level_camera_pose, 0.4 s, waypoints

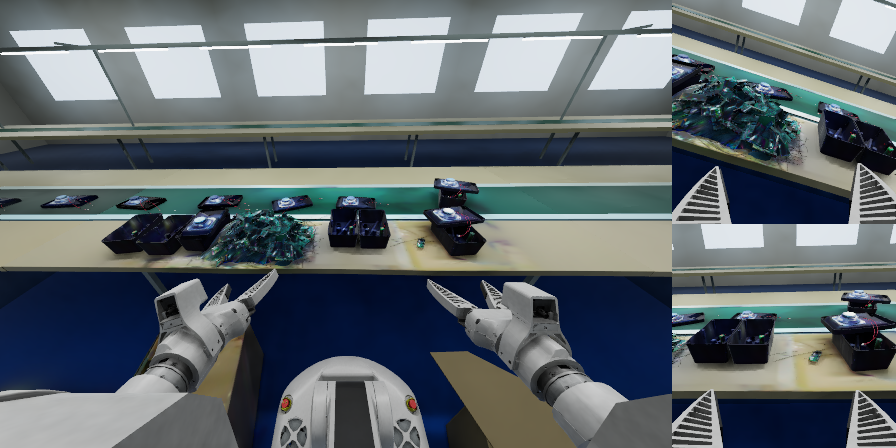R 286 411 330, 0 36 93, 100 3 -2, 119. L -217 401 340, 4 34 94, 95 -31 8, 119. Base. Camera 654, -1 56 83, 100 2 0
R571603332500536593600503498119 L446600335504534594595469508119 B500500500

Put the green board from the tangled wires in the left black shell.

B520498500
